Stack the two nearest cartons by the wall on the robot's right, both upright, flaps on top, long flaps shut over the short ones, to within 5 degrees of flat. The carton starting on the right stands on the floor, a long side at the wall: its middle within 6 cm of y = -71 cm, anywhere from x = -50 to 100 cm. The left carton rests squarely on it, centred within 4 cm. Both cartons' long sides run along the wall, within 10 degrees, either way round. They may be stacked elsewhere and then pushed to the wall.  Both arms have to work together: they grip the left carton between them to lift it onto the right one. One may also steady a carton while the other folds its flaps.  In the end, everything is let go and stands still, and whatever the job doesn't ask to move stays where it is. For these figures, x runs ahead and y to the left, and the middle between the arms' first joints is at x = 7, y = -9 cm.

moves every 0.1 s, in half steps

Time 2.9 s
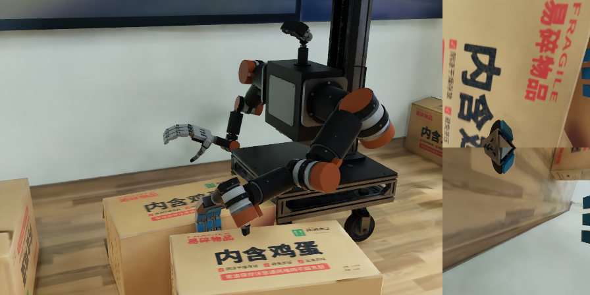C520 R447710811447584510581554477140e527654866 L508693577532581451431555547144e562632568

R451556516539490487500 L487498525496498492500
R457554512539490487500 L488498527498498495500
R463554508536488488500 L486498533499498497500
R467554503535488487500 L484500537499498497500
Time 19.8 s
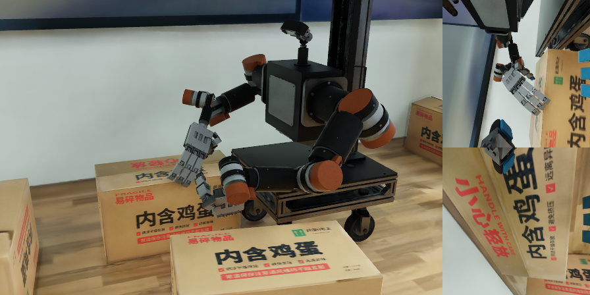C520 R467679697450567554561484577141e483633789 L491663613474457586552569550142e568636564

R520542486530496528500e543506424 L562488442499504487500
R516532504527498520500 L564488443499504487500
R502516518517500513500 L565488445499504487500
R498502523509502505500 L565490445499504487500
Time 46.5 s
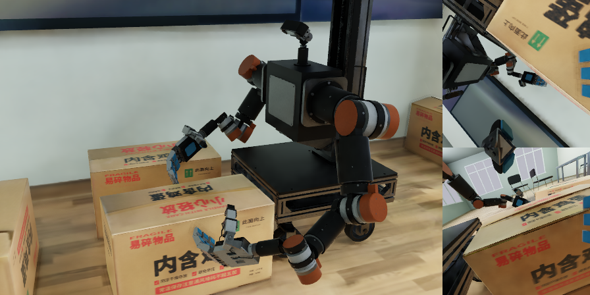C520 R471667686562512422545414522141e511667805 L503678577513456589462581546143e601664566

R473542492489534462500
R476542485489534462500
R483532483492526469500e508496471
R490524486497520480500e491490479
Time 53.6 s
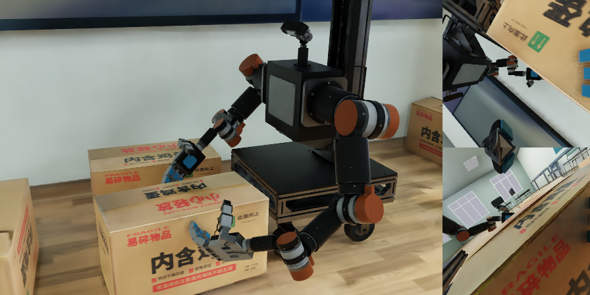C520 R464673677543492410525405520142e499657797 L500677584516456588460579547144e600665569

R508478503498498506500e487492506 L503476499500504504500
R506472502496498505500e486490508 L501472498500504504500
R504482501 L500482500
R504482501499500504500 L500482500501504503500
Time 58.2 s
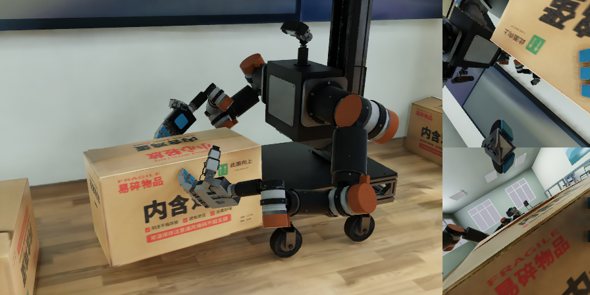C520 R456628693550480416525410536142e489650804 L491632592523453585463577552142e589653559

R498486506 L496486505
R497478509498498499500 L493478508
R498484506 L495486507
R497484508e507506492 L495486507500502500500
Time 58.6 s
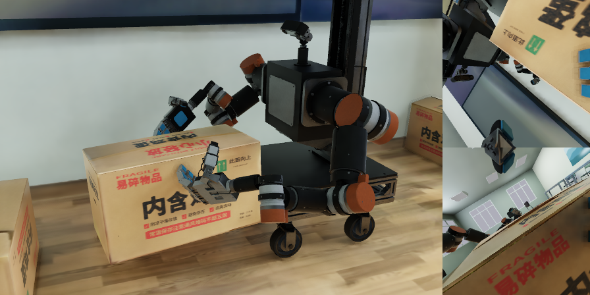C520 R456625695551480416524410536142e489650804 L489628593523453585463577552142e588652558

R496478511497498501500e508506490 L493478508
R497474509 L491472507501502503500
R494474511 L493474508
R496474511497498501500 L493476508
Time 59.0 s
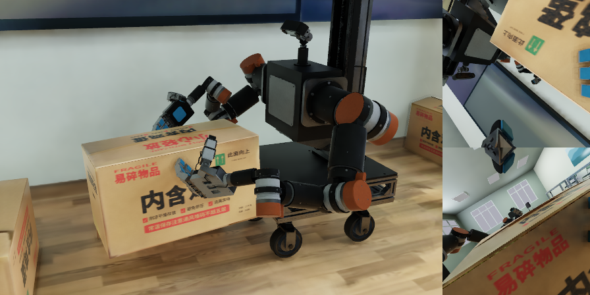C520 R455620697552479417524411538142e488649803 L488623594524453585463576553142e585649558

R496478511e502502494 L492478510500502500500
R497482509497500501500e506506489 L492482510
R497482508 L493484508501502503500
R497482509497500501500 L493484508
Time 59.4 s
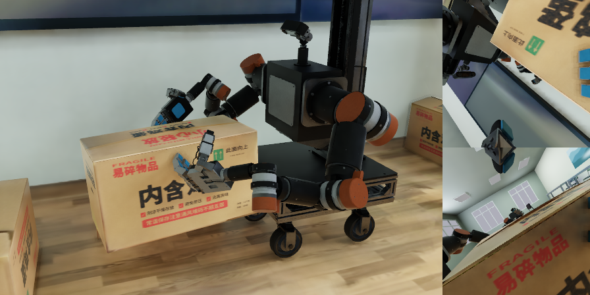C520 R453616699552478417525411539142e488649802 L486619596525453584463576554142e582647559

R497482509 L492482510
R498484510499498502500 L494484511499502502500
R498484510499498504500e505504493 L495484509
R497484509e507506488 L493484508
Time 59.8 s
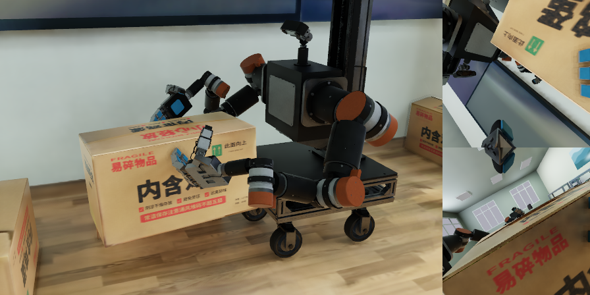C520 R453613702553479418527412540142e488649802 L484616598527453584463576554141e579646559

R497484508 L493484508501502503500
R497484509497500501500 L494484511
R497484509 L494484511
R498484510 L493484508499502502500
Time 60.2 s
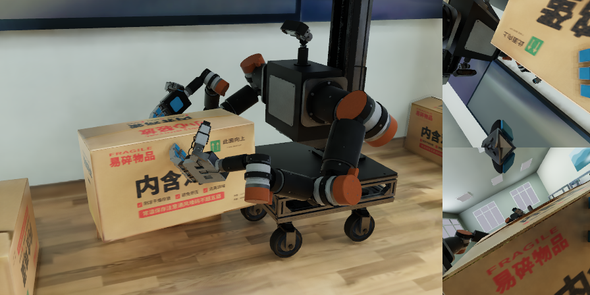C520 R452610704553478418527413540142e487648802 L483613599528453584462575555141e577644560

R498482510499500504500 L493484508
R497482509e503502492 L492482510
R497484509e504502489 L494484511501502503500
R497484508497498501500 L493484508
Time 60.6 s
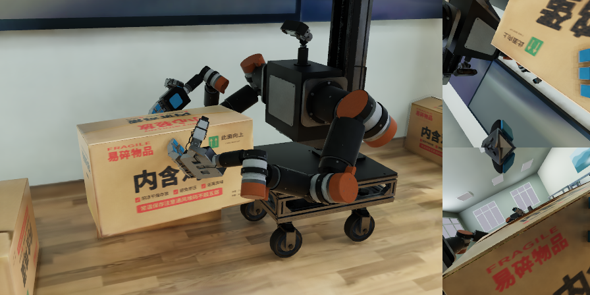C520 R451607706553479418529413541142e487647801 L481609601530453583462574555141e575642561

R497484509 L493484508
R497484509 L495482509
R497484509497500501500 L492478510499502502500e482488508
R497484509 L493480508
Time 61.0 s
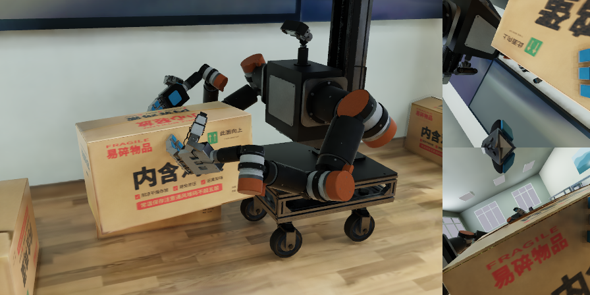C520 R450604708554478419529414542142e486646801 L480606602531454583462574555141e572640562

R497484509499500502500 L493482508
R498484510e502500490 L493484508501502503500
R498486510499500504500e504502489 L493486508
R497486509 L492486510
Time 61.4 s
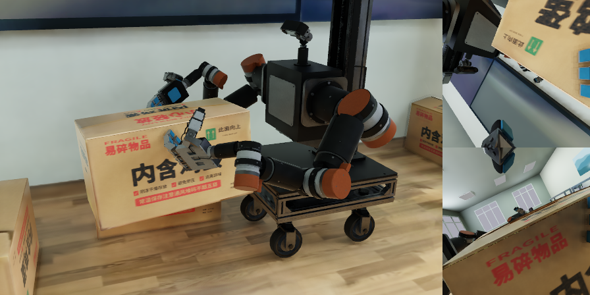C520 R449601710554479419531415542142e485646801 L478603604532454583462573556141e570638563

R497490509 L494488511499500502500
R497490509 L494490511
R497490509499500502500 L494490511501502503500
R497490509 L494488511
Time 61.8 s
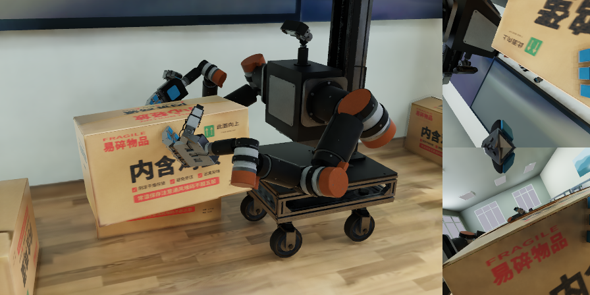C520 R448599713554479418532415543142e484645801 L477600606533454582461573556141e568637564

R497490509499500502500 L493488508
R499488508e501498492 L493488508499500502500
R499490508501500503500e502498490 L494488511
R497490508 L494488511501500503500
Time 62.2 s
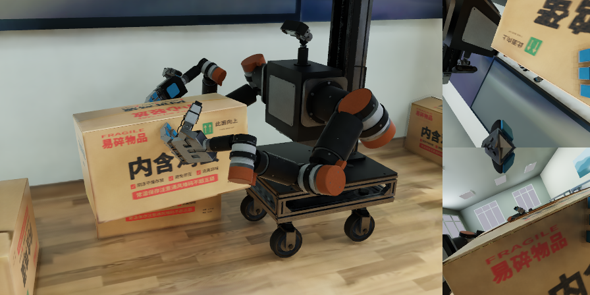C520 R447597715554480418533416542142e484644801 L475598608534455583460572556141e566635565

R497490509499500502500 L492488510
R497490509 L492490510501502503500
R497490509499500504500 L495488509
R497490509 L495488509
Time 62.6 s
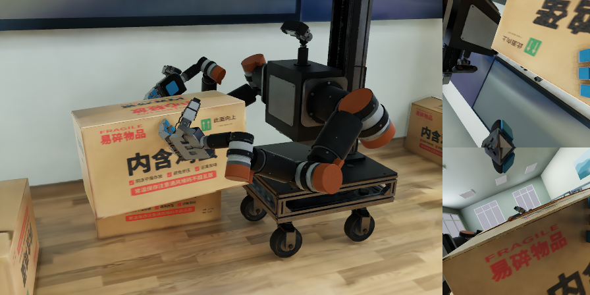C520 R446595717554481418535416543142e483643802 L474596610535455582459572557141e564634566

R497490509 L492488510499500502500
R497488509499500502500e499496491 L492488510
R497490509e500498489 L494488511501502503500
R497490508499500502500 L494490511
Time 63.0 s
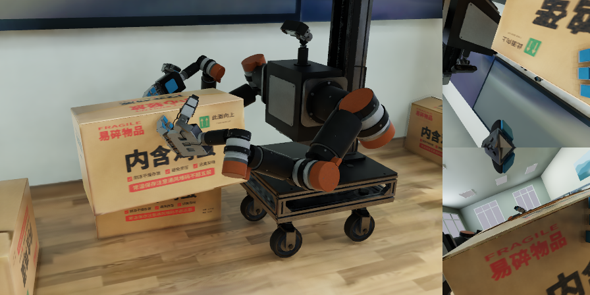C520 R445593719554482418536417543142e482642801 L472594612536455582459571557140e562632568

R497490508 L492488510
R498490510 L492488510499500502500
R498490510501500503500 L495488509
R497490509 L495488509
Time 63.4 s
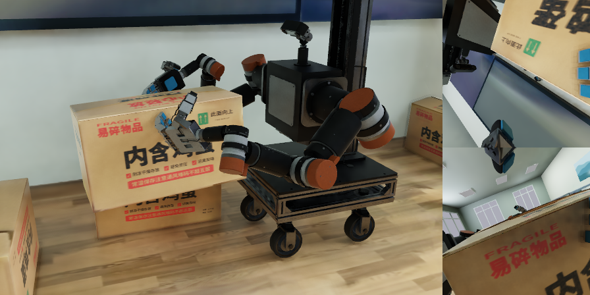C520 R445591721554483418537417542142e481641802 L471591614537456582458571557140e561630569

R497490509499500502500 L492488510501500503500
R497490509 L492488510
R497490509499500502500 L493490508499502502500
R497490509500502504500e499496491 L493488508
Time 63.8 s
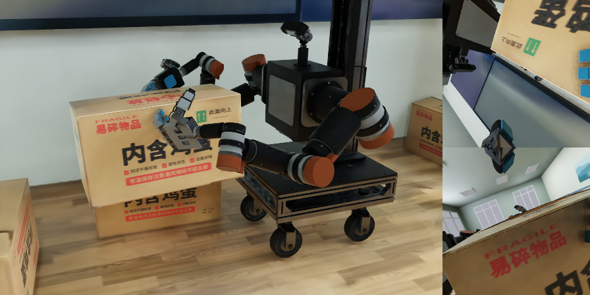C520 R444589723554484418539418542142e480640803 L469589615538456582457570557141e559629570

R497490509e500496489 L494488511501500503500
R497488508 L494490511
R500500500 L500500500500500500500
R500500500 L500500500500500500500
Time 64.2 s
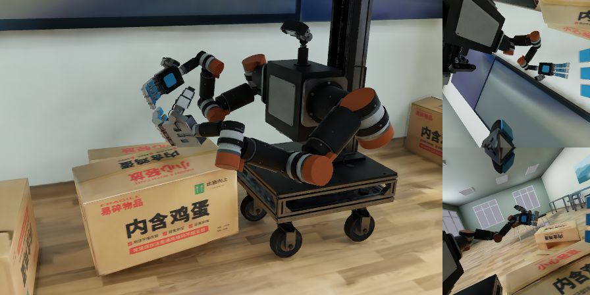C520 R444587724554484418540418542142e480639802 L469588616538456582457570557142e559628571

L495496502
hold
R501500498 L499500502
R501500496 L499500504
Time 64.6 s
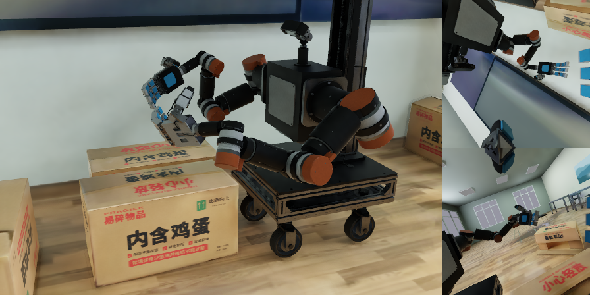C520 R444587724554484418540418542142e480639802 L468588617538456581457569557142e558628571

R501500496 L499500504
R501500496 L499500504
hold
hold
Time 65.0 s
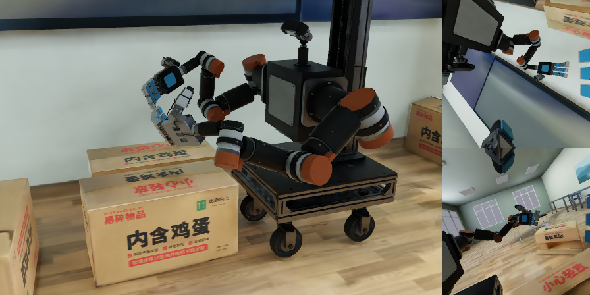C520 R444587723554484418540418542142e480639801 L468588617538456581457570557142e559628571

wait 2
R485506499493504489500 L505522487
R473514499487508476500 L508544471499498497500
R463524497483514466500 L511566457
R452528497478516460500 L517580449500496496500
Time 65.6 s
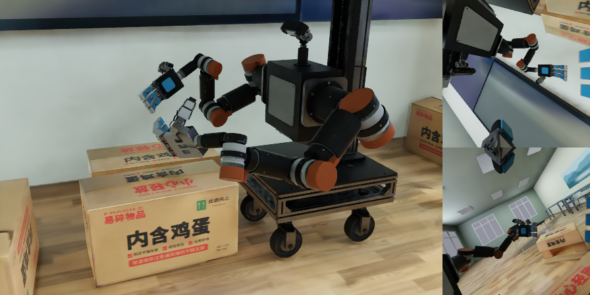C520 R437590723542464416526417549142e483642798 L470598610537457582457570556142e562633569

R451534499477516458500 L518584445500494494500
R451534501477518458500 L519584447500496496500
R451536501479520458500e509512499 L523584449500494496500
R451538501479520458500e504508506 L523584449500494496500
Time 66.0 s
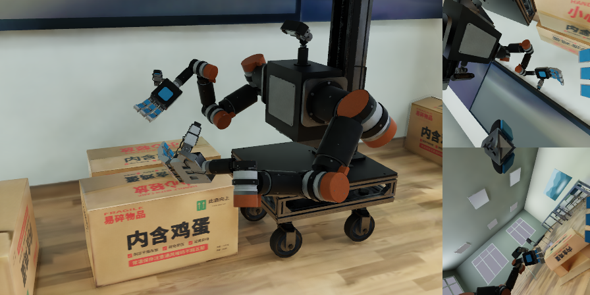C520 R426598724513440421507421561142e486646795 L475616599532456584457572554142e571643565

R453544506481520459500 L525584450497494497500
R456544505479520458500 L527582450498492495500
R457544506479520458500 L530584453500492496500
R459546506481520459500e500502504 L531584456500494496500
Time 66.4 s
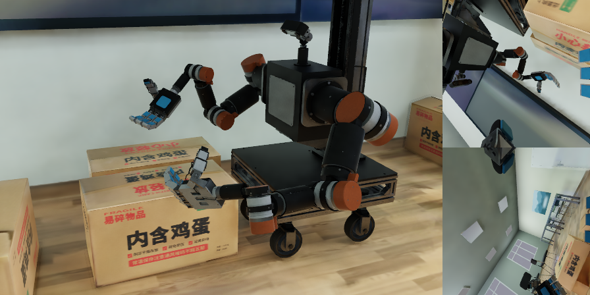C520 R416607725480429432494432573142e489647792 L481634589527457586456574551142e580650563

R463548508481522459500e498502512 L530586460498492493500
R464550512483522460500 L531586462498492493500
R469550510480522461500 L534590466498492495500
R471550510478524460500 L533594468498490493500
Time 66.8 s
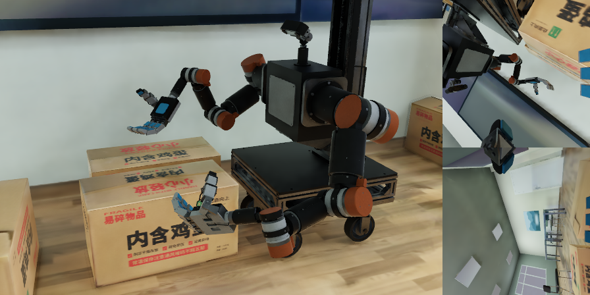C520 R408618728447432450489447584142e490648791 L488653581520458588456577547142e589657563

R476554513481524459500e497500508 L535598475496490492500
R481552512483524460500e492498516 L535598481496490492500
R482554515484524462500 L533598486499490491500
R487554512482524461500 L532598488499490491500
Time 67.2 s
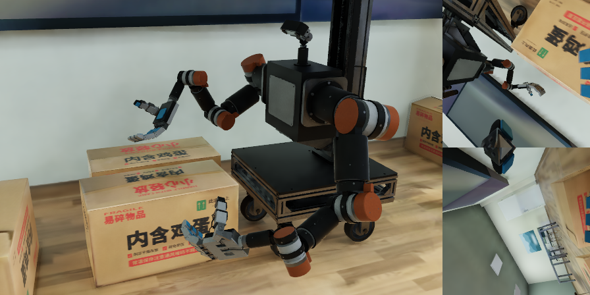C520 R403630731420448472492463592142e490648791 L495674577511459591458581541142e597663566

R493554514481526459500 L519556494500496496500
R494552515481526459500e492496510 L504512500
R500550513482526461500e489496519
R500550517486526463500
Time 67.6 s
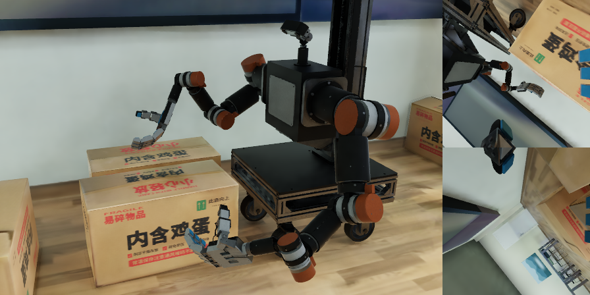C520 R403642734404474496503477597142e489647790 L497678577509459591458581541142e599664567

R507550515485526460500
R510548514485528460500
R514546514484528462500e491496512
R517544513484528462500e488498521
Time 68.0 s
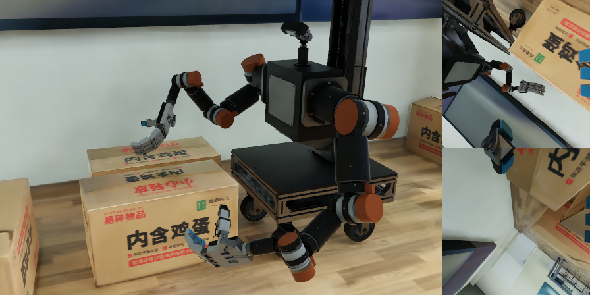C520 R405652737402505520519486597142e489646789 L497678577509459591458581541142e599664567

R517544517487528461500
R520540514485528460500
R523540513486528463500
R526538512486528463500e491498518
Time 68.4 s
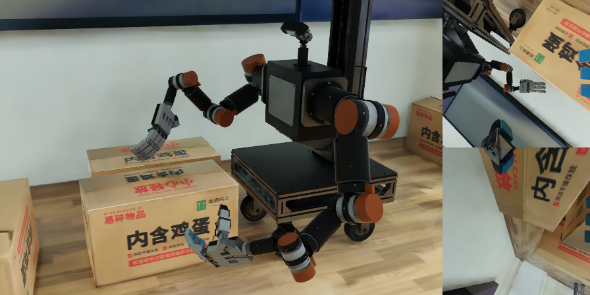C520 R410662741415537538536489592142e488645789 L497678577509459591458581541142e599664567

R527536512487530461500e486496527
R525536518489530462500
R519526511491522471500
R512518507493516478500
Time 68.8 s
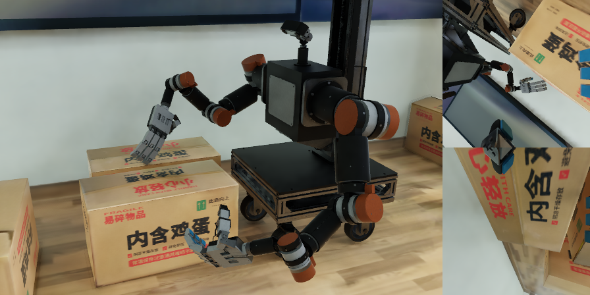C520 R415668743436560549550484585142e486645792 L497678577509459591458581541142e599664567

R508508503496508488500e493498514
Re494500515
hold
hold
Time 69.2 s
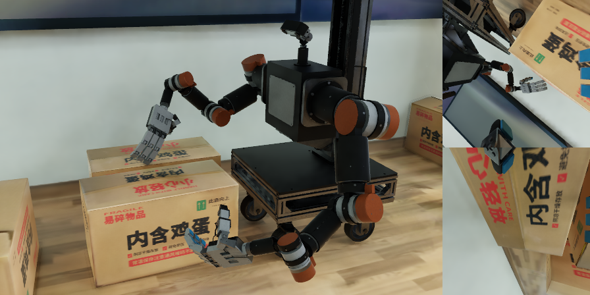C520 R416669744439562549552484584142e485644794 L497678577509459591458581541142e599664567

hold
hold
hold
R501512496
R503524492
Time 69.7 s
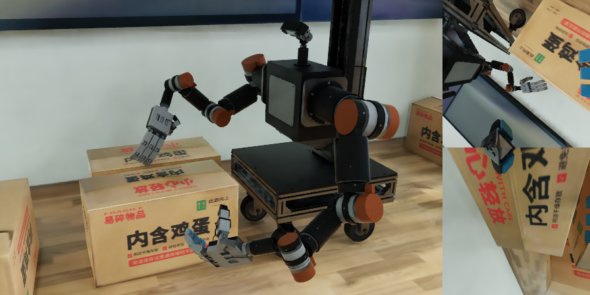C520 R416671743439562549552484584142e486645794 L497678577509459591458581541142e599664567

R505534491
R505538491e506514517
R505534493e503510520
R502530501
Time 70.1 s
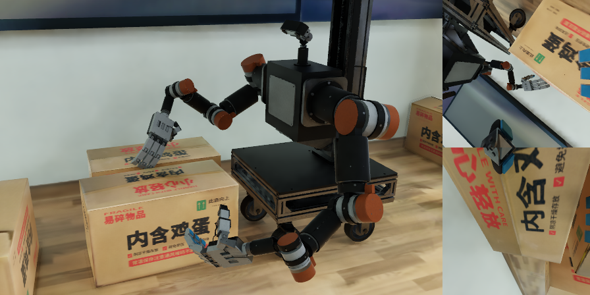C520 R417678741439562549552484584142e488648796 L497678577509459591458581541142e599664567

R502526501
R502526501503500499500
R503526499
R503524499e501504515
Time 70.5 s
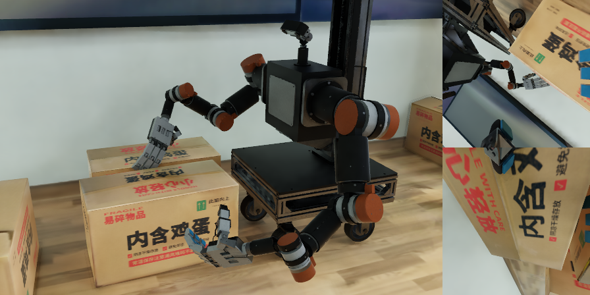C520 R417683741439562550552483584142e489650797 L497678577509459591458581541142e599664567

R505514493e499502515
R503506491
R505502481
R509502476502498501500
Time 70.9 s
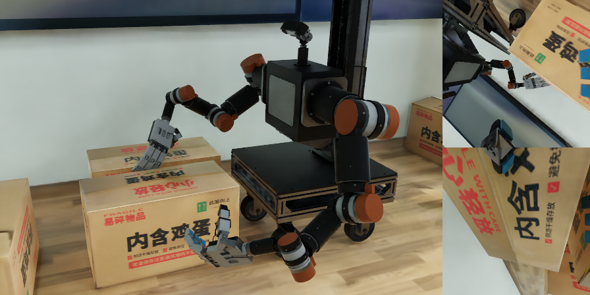C520 R418684738439562550552483584142e489650797 L497678577509459591458581541142e599664567

R512500466
R515500461500496500500e498492493
R517500455e496492494
R515502454499496502500
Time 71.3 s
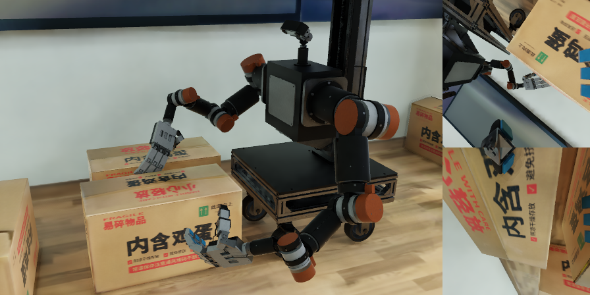C520 R421684729438561549550483585141e489648794 L497678577509459591458581541142e599664567

R519502449
R521502450498496499500
R519502447497494501500
R519502447
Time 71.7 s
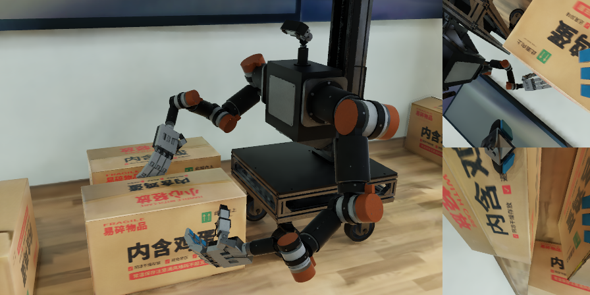C520 R425685718436562546547485587140e491647789 L497678577509459591458581541142e599664567

R521502450499498502500e500490489
R520502452497496501500e498490495
R515506461497496503500
R517506459
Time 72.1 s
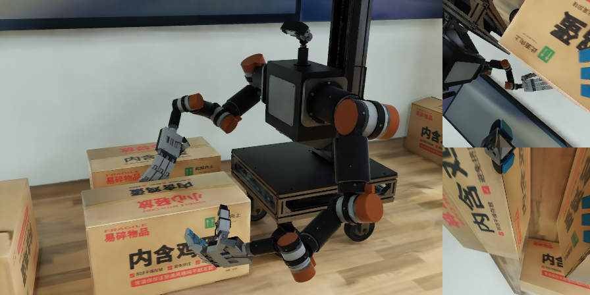C520 R429686708434562543546487588140e492646786 L497678577509459591458581541142e599664567

R518506462497498501500
R516504461495498502500e500494496
R514506469e495492502
R507504481
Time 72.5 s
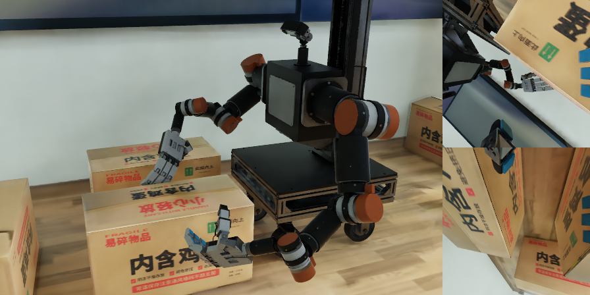C520 R432687701433562541545490589140e492645784 L497678577509459591458581541142e599664567

R503502491
hold
hold
hold
L521500508504504500500
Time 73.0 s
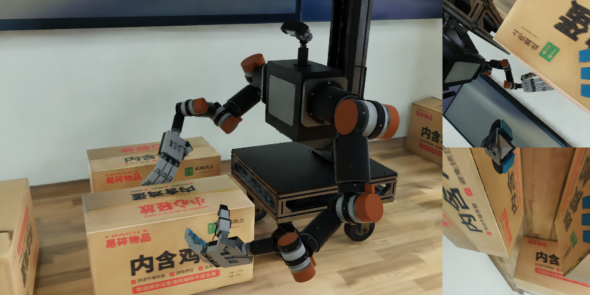C520 R432687701433562541545490589140e492644783 L497678577510458590458581542142e599664567

L539500515509508499500
L553502519513510499500
L562502523516512497500
L552504526514510497500
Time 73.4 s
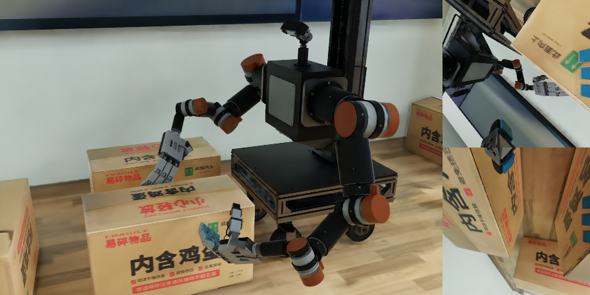C520 R432687701433562541545490589140e492644783 L509678582516449585463576553142e605667568

L540504525511510498500
L523504525507508498500
L506504524504504500500
L503504520503504499500
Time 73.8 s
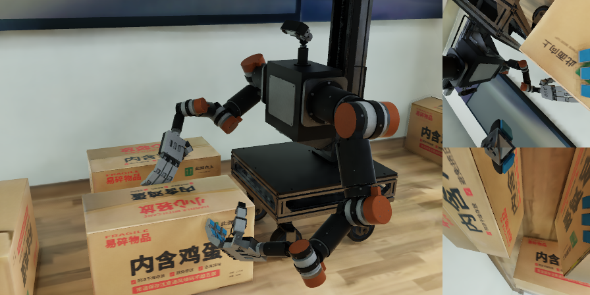C520 R432687701433562541545490589140e492644783 L513679587520445581467574559142e607668570

L503504516
L505506515504502500500
L509508516507502498500
L511506517505502498500
